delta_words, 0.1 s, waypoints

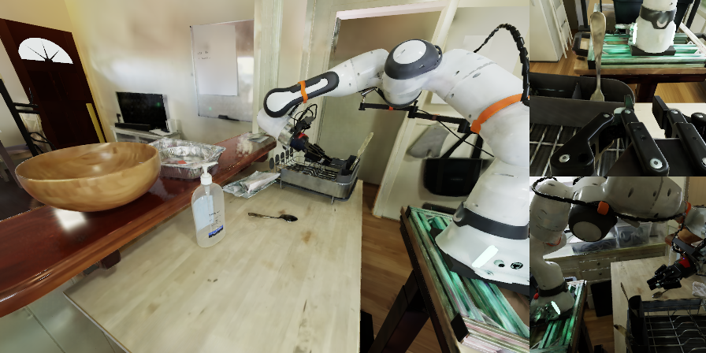R 262 261 709, 81 43 -40, -43 -1 -90, 26. Camera 464, 2 43 90, 100 -4 0

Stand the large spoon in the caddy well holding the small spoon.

R left 18 down 2 near 13 tipaway 2 ccw 4 tipleft 5 open 1
